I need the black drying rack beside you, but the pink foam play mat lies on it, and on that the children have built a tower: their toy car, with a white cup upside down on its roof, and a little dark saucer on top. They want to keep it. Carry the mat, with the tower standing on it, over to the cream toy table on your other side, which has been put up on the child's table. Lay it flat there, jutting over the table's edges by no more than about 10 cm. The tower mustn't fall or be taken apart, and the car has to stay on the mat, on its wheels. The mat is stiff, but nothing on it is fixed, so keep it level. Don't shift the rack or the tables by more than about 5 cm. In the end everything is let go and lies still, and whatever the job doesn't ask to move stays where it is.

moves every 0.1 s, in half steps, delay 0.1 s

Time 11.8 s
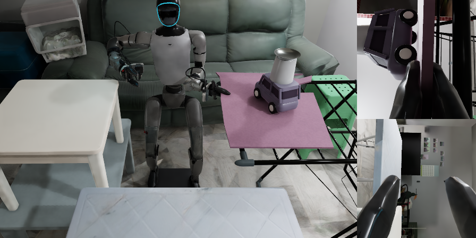C538 R459674538560500420500400500048e421665618 L566685525580495440504600498008e535694590

hold
hold
hold
hold
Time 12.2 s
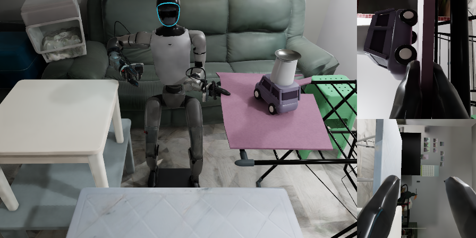C538 R459674538560500420500400500048e421665618 L566685525580496440503600498008e535694589

hold
L500498496
L502496492
L504490482
L506490474
L507488462
L507484458504504498493
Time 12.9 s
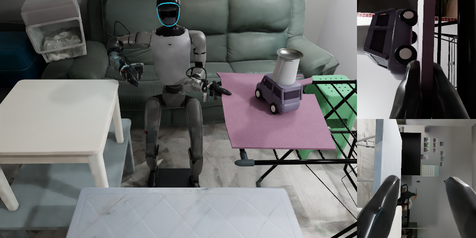C538 R459674538560500420500400500048e421665618 L567683521580495440503600497008e536693585

L507484452504510500493
L507484450504514500493
L505482450502520502493
L503480450502526500493
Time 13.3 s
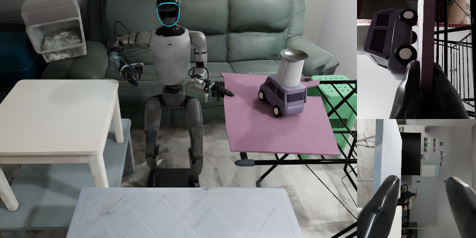C538 R459674538560500420500400500048e421665618 L568679512575496434504600498008e539691581

L501478456500530502493e552484493
L497474458500534502493e552484497
L490474468498536502493
L486480474498536504493
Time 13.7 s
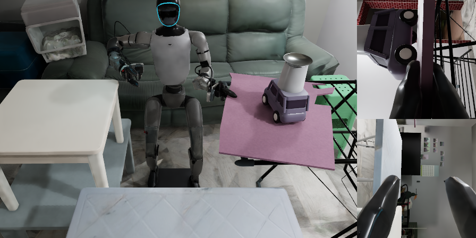C538 R459674538560500420500400500048e421665618 L568676506562496422504600498008e547689581

L490486486500536504493
L494482494498532504493
L494482498496534502493
L492482498494534504493
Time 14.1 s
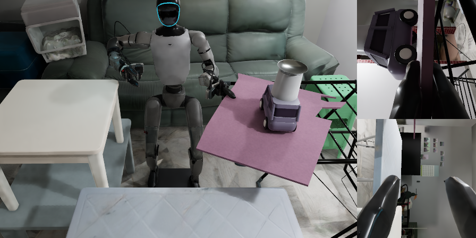C538 R459674538560500420500400500048e421665618 L566676504545499410503600500008e554687586

L492482498496534504493
L492482498496532506493
L496480498494532504493
L496480500494532506493
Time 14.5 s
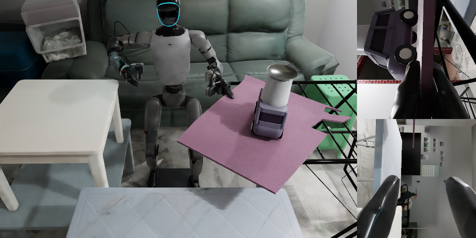C538 R459674538560500420500400500048e421665618 L564676504525500403503600501008e560685591

L494478500494532506493
L494478500494532506493
L494478500494532506493
L494478502494532508493
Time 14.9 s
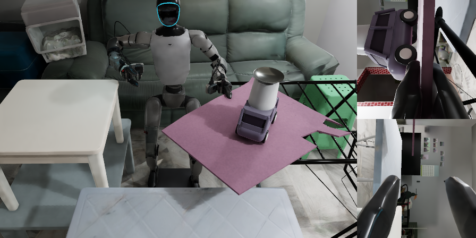C538 R459674538560500420500400500048e421665618 L561676504504501400503600501008e565681594

L494478502494530508493
L494476502494530508493
L494474502494530508493
L494474502494530510493
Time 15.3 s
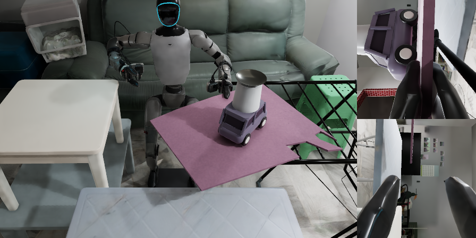C538 R459674538560500420500400500048e421665618 L557676504483502401504600501008e569677595

L492472502494530512493
L492468502492530512493
L490466502492530514493
L488468502492530514493
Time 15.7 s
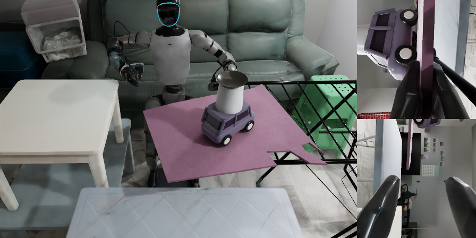C538 R459674538560500420500400500048e421665618 L553677505464503407505600502008e571673593

L486470502494530514493
L488468502494528514493
L488464500494528516493
L488464500492526516493
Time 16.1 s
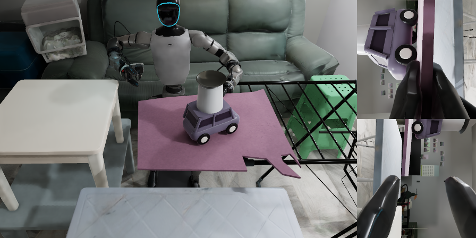C538 R459674538560500420500400500048e421665618 L549678506447505415505600503008e572670588

L496464498492516516493
L500464500492512516493
L500462498492510516493
L500456494490510516493
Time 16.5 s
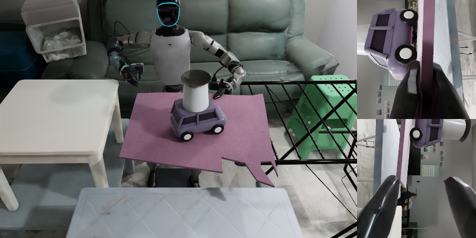C538 R459674538560500420500400500048e421665618 L545679507435507425506600504008e571668582

L498454494490512518493
L494456496490514518493
L498460496492508518493
L502462494492504518493
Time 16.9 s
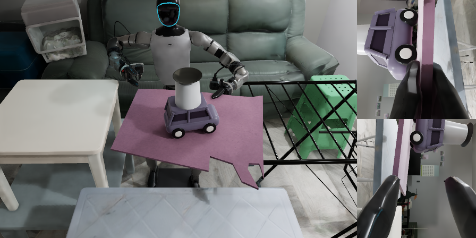C538 R459674538560500420500400500048e421665618 L542678507427507432506600503008e570666578

L506458492490498518493
L506454490488496520493
L506450488488494520493
L506448488488494520493
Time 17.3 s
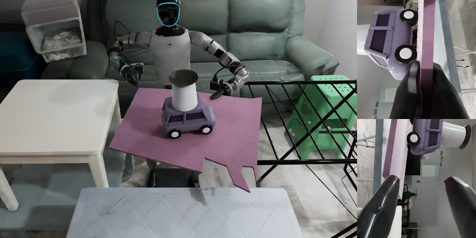C538 R459674538560500420500400500048e421665618 L542679508426508434506600505008e570666577

L506452490488496518493
L506466492490496514493
L504484496496498506493
hold
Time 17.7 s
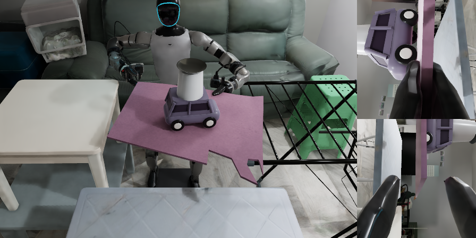C538 R459674538560500420500400500048e421665618 L543673506427497431498600498008e569666577

hold
hold
hold
hold
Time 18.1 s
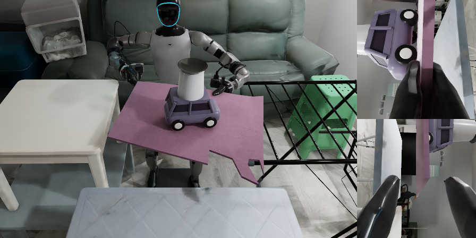C538 R459674538560500420500400500048e421665618 L543673506427498431498600499008e569666577

R504496490500500500494
R508492480500500500494
R519492460502500500493
R527494448
R533500444504502498494
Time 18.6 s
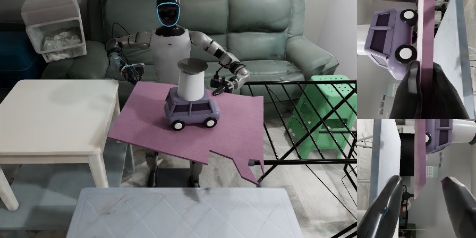C538 R462672532561499421501400502039e419667612 L543673506427498431498600499008e569666577

R531510452506502498500
R524514464506502498500
R520514472
R518512474
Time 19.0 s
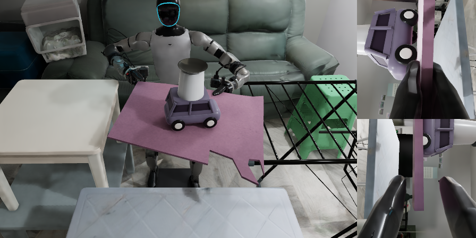C538 R467672525560499420499400500035e419670603 L543673506428498431498600499008e569666577

R518508478
R514506482
R512504484
R508500488
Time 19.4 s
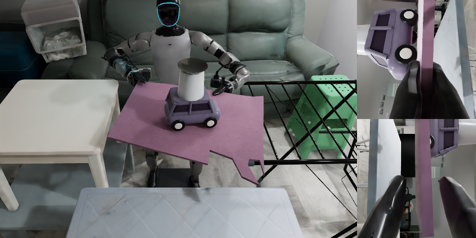C538 R470673521560500420498400498035e420673599 L543673506428498431498600499008e569666577

R508500490498500504493
R510500488498500504493
R512496486
R508498490
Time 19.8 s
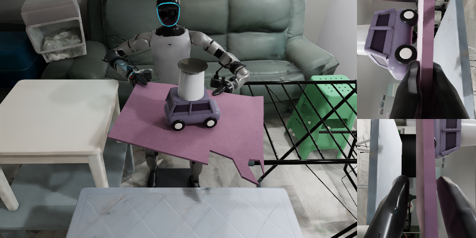C538 R472673520560500420498400498029e421674597 L543673506428498431498600499008e570666577

R504498494498500502472
R502496496498500502472
R502494496496500502484
R500498498498500504492
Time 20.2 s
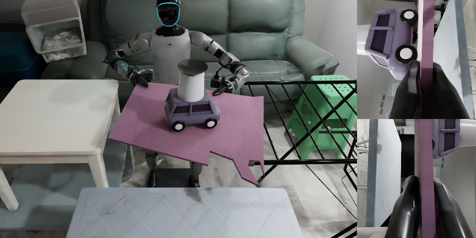C538 R472673519560500420498400499009e421675596 L543673506428499431499600500008e570666577

R500498498500500504492
R500498498500500502492
hold
hold
